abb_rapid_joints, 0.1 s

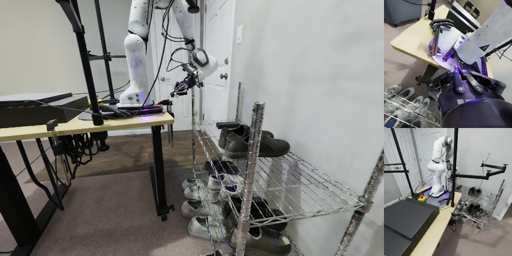R joints -6 16 -11 -144 -6 104 -40, 182 -100 108, -82 12 -57, -19 87 45, 5. Camera -47 -1039 217, 34 88 -33, 93 -36 -1
MoveAbsJ [-6.4,15.7,-11.3,-144.2,-5.7,104.5,-39.5], vmax, fine, tool0;
g_MoveTo 5.0;

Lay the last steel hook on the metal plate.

MoveAbsJ [-6.5,14.2,-9.8,-155.0,-6.6,112.2,-45.0], vmax, fine, tool0;
g_MoveTo 0.0;
